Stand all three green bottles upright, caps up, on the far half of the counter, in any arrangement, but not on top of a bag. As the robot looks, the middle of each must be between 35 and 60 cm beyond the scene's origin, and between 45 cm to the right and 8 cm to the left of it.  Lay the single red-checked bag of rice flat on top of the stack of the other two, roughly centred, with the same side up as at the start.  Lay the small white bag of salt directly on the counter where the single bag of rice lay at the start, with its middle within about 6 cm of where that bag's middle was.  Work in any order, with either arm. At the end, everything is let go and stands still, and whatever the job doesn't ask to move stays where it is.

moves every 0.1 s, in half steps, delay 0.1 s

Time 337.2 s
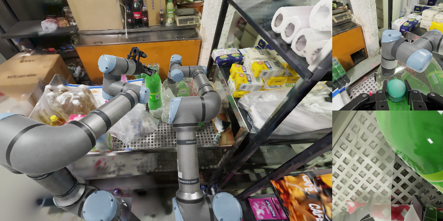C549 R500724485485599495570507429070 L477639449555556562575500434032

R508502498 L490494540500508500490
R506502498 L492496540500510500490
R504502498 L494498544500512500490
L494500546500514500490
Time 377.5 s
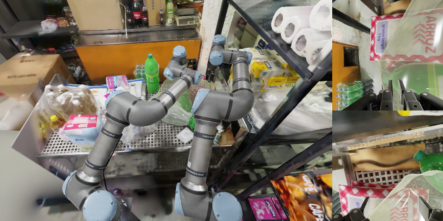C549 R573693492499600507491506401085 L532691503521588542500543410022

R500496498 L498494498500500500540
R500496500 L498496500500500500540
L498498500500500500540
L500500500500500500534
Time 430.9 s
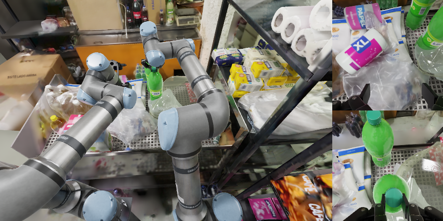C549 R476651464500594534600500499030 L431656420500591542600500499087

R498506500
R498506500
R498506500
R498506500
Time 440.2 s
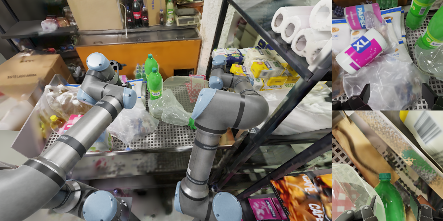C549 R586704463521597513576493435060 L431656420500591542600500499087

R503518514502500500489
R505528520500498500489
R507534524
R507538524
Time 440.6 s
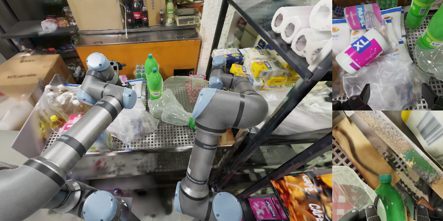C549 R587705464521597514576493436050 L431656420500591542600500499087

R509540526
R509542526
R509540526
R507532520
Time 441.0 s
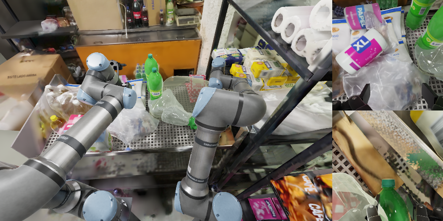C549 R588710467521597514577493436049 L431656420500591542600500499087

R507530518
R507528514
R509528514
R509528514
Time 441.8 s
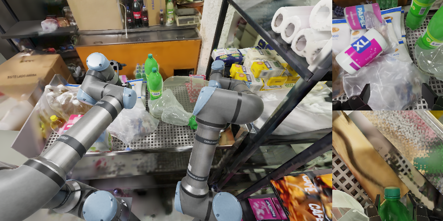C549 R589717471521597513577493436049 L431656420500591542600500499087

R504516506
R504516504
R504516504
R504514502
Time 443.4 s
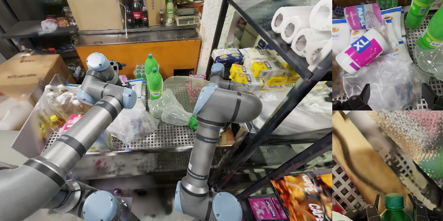C549 R590723473521597514577493436049 L431656420500591542600500499087

R502510500
R502510500
R502508500
R502508498
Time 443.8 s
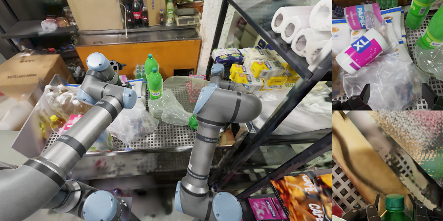C549 R590723473521597514577493436049 L431656420500591542600500499087

R502506498500500500460
R502504498500500500460
R502504498500500500460
hold
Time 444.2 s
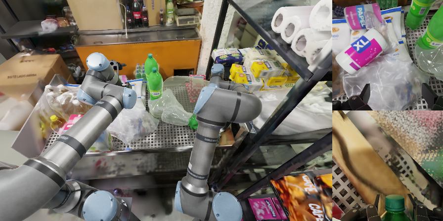C549 R591724473521597514577493436043 L431656420500591542600500499087

R500502498500500500463
R500502498500500500469
R500502498500500500469
R500502498500500500469
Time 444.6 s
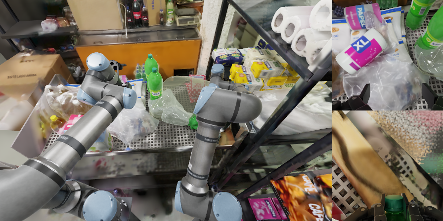C549 R591724473521597514577493436031 L431656420500591542600500499087

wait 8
R498490496
R498478496
R496466494
R496454494502500500490
R494444496
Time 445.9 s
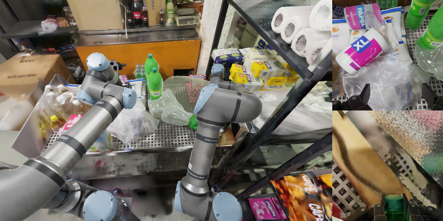C549 R591723472521597513577492436031 L431656420500591542600500499087

R494440496
R494440496504502500490
R494440496
R494440496
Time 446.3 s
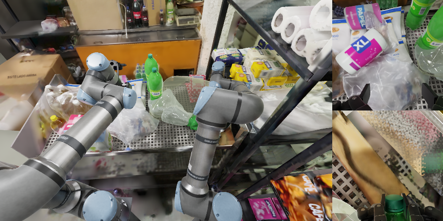C549 R590718471521597514576493436031 L431656420500591542600500499087

R492440496504502500490
R492438496
R492438496
R492438494506500500490
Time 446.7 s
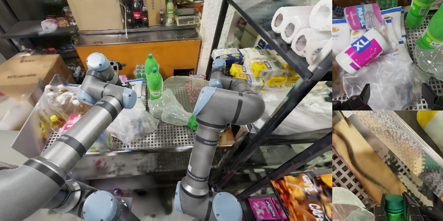C549 R589712470521597514576493435031 L431656420500591542600500499087

R492438494
R492438494
R492440492
R490442492
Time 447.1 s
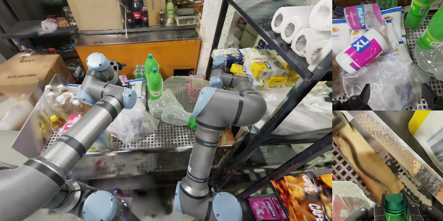C549 R588706469520597516576494435031 L431656420500591542600500499087

R490442490504500500490
R488440491
R488438493
R488440491506502498490
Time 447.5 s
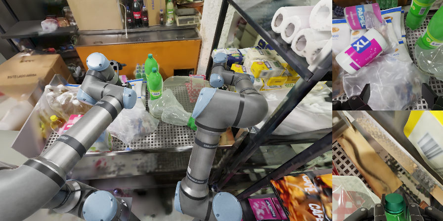C549 R587700468520597516576495435031 L431656420500591542600500499087

R487442489
R487442489
R487442489
R487444487
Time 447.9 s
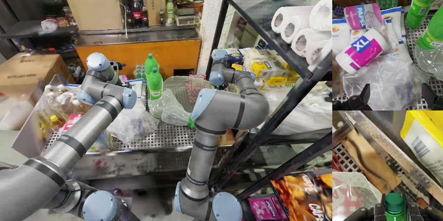C549 R586695467521596517576495435031 L431656420500591542600500499087

R487444487
R485442487504500500490
R485442487
R485440487
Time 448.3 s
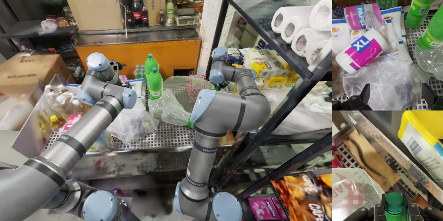C549 R584690465521596517575495435031 L431656420500591542600500499087

R485442485
R485444485506500500490
R483444485
R483444483
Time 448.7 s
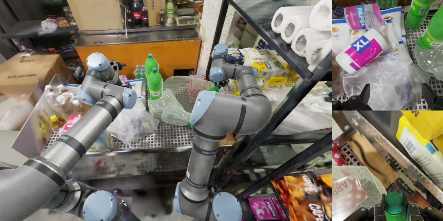C549 R583684463521596518576496435031 L431656420500591542600500499087

R481446481
R481448481
R481448479
R481448479504500500490
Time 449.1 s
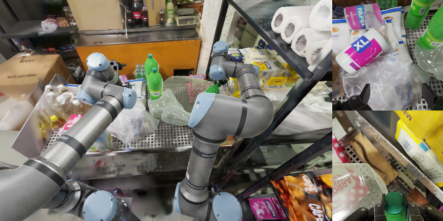C549 R581679461521596519576497435031 L431656420500591542600500499087

R481450479
R479450479
R479450479504500500490
R479450477
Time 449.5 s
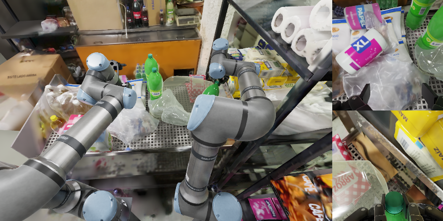C549 R579674458521596520576497435031 L431656420500591542600500499087

R477452475506500500490
R477454473
R475454473
R475456473
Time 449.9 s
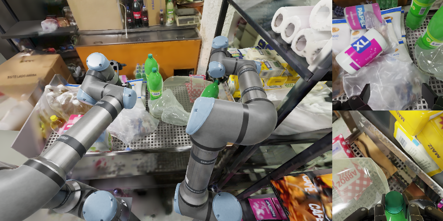C549 R576669455521595521576498435031 L431656420500591542600500499087

R475456473504498498490
R475456473
R477456473
R475458471
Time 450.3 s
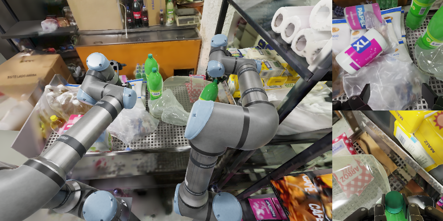C549 R573665452521595522576499435031 L431656420500591542600500499087

R475460469504498500490
R473462467
R473464467
R471464467506500498490
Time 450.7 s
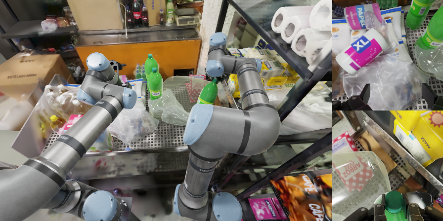C549 R571661448521595523576499435031 L431656420500591542600500499087

R471464467
R475466469
R475468469
R475468471
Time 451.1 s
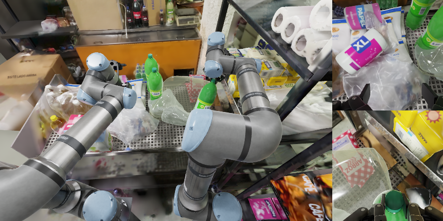C549 R567658444521595524576499435031 L431656420500591542600500499087

R475470469504498500490
R475472471
R477472473
R481478479
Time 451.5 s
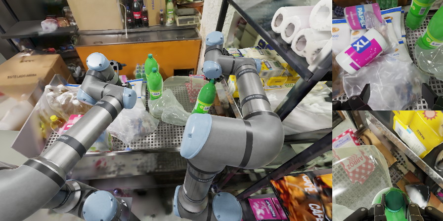C549 R564656441521594525577499436031 L431656420500591542600500499087

R483472481
R481466481
R481460479
R479456477
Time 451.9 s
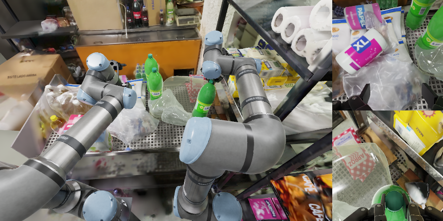C549 R562654438521595525577500436031 L431656420500591542600500499087

R479452477
R481450479
R485458483
R489466488
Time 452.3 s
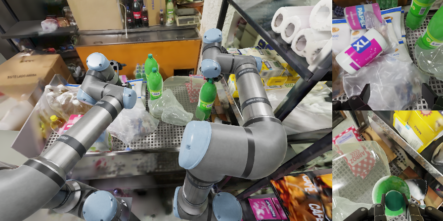C549 R560650436521595525577500436031 L431656420500591542600500499087

R494474494
R496480498
R498482500
R498482500
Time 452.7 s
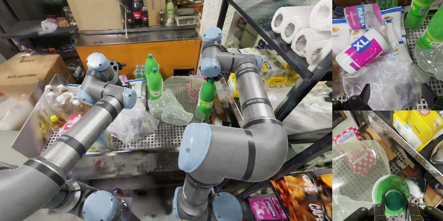C549 R559649434521595525577500436031 L431656420500591542600500499087

R500484500
R500488500
R500492502
hold
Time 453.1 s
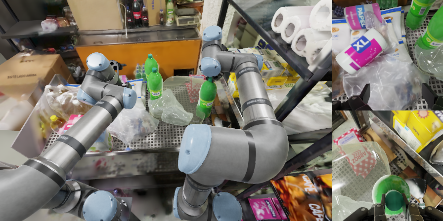C549 R559647434521594526577500436031 L431656420500591542600500499087

hold
hold
R500504500
R500504500
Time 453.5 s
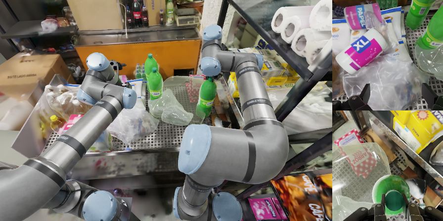C549 R559646435521594526577500436031 L431656420500591542600500499087

R500506500
R500506500
R500504500
R500504500
R500504498
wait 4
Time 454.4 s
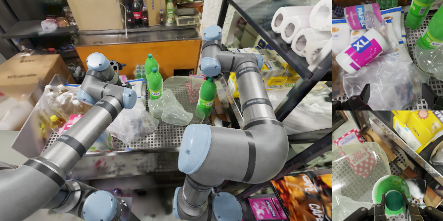C549 R559647434521594526577500436031 L431656420500591542600500499087

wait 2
R490498506500498498490
R481498513500494498490
R469498519500492498490
R463498524500490500490
R459498526500488500490
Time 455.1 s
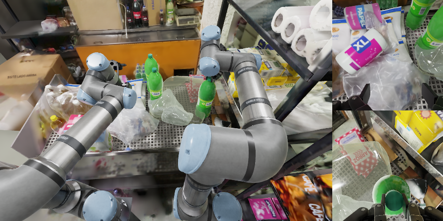C549 R557647435521594526578500437031 L431656420500591542600500499087

R457498526500488500490
R455498528500488500490
R455498528502488500490
R455498528502488500490
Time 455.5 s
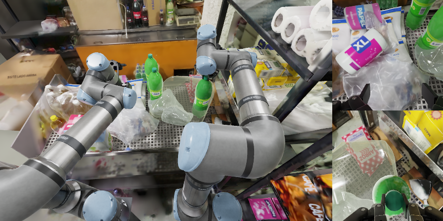C549 R552647438520594527581500441031 L431656420500591542600500499087

R455498528502488500490
R457496530502488500490
R455496530500490500490
R455496530500490500490
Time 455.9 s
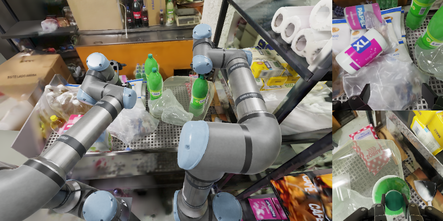C549 R547647441519594528584500445031 L431656420500591542600500499087

R455498530500490500490
R455498528500488500490
R457498528500488500490
R457498530500490500490
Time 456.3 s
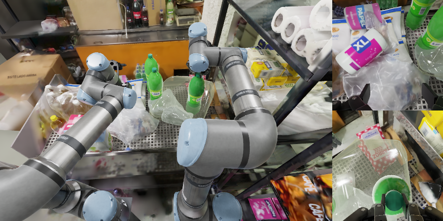C549 R542647444517594529586500449031 L431656420500591542600500499087

R459500532500492500490
R459500532500492500490
R459500534500492500490
R459500534500494500490
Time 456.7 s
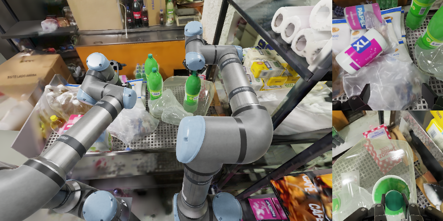C549 R537647448516594529588500452031 L431656420500591542600500499087

R459500534500494500490
R459500534502494500490
R461500534502494500490
R462502536
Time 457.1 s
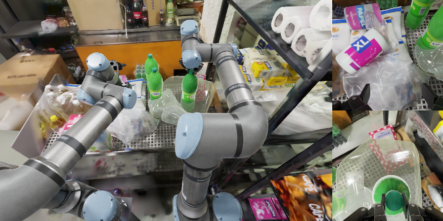C549 R532647452515594530589500455031 L431656420500591542600500499087

R464502538
R466502538
R470504535
R471504533
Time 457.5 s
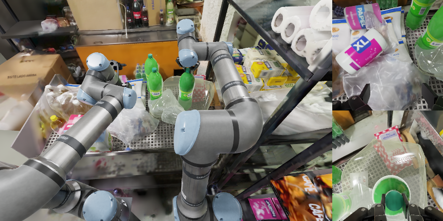C549 R528647456515594531590500456031 L431656420500591542600500499087

R475504531
R477504529
R479502527
R481502523
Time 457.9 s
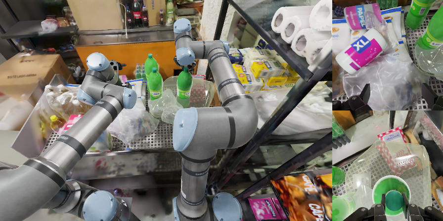C549 R525648459515594531590500456031 L431656420500591542600500499087

R481502521500498500490
R487500517
R489504515
R491506512
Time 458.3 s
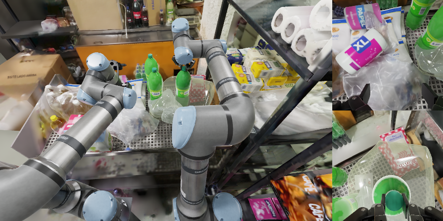C549 R523648462515594531590500456031 L431656420500591542600500499087

R490508510
R492510508
R492510508
R492508508
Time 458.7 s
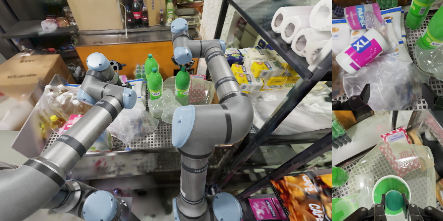C549 R522649462515594530590500457031 L431656420500591542600500499087

R494508508
R494510506
R496508506
R498510504
